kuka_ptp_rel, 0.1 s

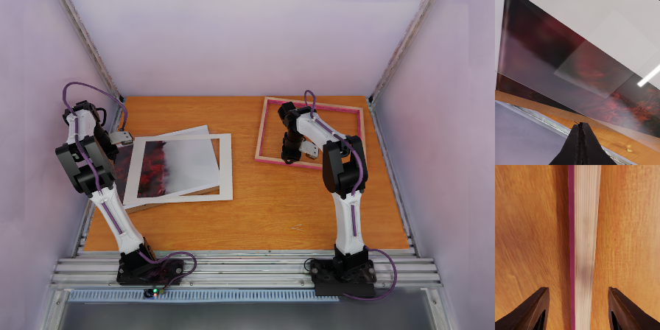R joints 19 127 102 -63 0 117, 412 -162 48, 3 1 -100, -99 15 -2, 41. L joints 27 133 114 -71 0 80, 404 508 58, -1 0 -100, -81 -59 0, 0. Camera -163 4 967, 51 -1 -86, 0 -100 1

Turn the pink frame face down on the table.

R: PTP_REL {A1 0.04, A2 0.00, A3 -0.14, A4 0.05, A5 0.01, A6 0.19}
R: GRIP(42.0)
